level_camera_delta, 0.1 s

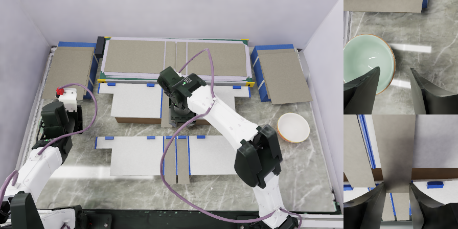R 35 809 331, 1 98 18, 100 -1 -2, 38. L -369 822 345, -24 63 74, 96 25 9, 49. Camera 914, 0 91 41, 100 0 0

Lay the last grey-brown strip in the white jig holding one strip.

R495492505505502500493 L500497502501500500499
